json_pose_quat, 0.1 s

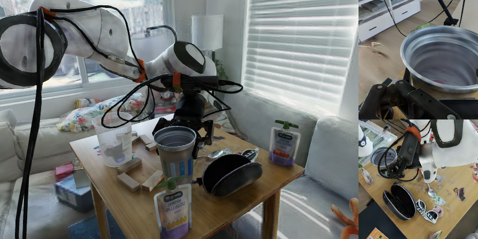R 446 -113 119, -81 -43 -41, -44 89 -6, 83. Camera 128 -458 398, 64 66 -38, 71 -70 -3
{"arm": {"position": [0.446, -0.113, 0.119], "rotation": [0.521, 0.175, -0.822, 0.148], "gripper": 0.083}}

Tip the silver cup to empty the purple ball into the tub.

{"arm": {"position": [0.461, -0.078, 0.136], "rotation": [0.496, 0.128, -0.830, 0.219]}}
